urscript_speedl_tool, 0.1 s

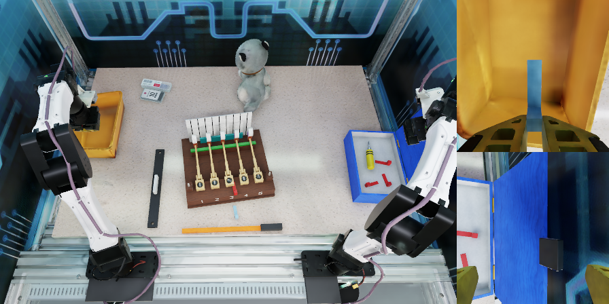R 541 697 464, 45 81 38, 88 -47 -4, 80. L -435 833 567, -3 99 13, 100 2 7, 9. Camera 956, 0 87 50, 100 0 0

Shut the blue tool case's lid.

speedl(in_tool([0.000, 0.000, 0.000, 0.00, 0.00, 0.00]), a=5) # right
rq_move(35) # right
speedl(in_tool([0.008, -0.012, 0.002, 0.00, 0.00, 0.00]), a=5) # left
rq_move(255) # left
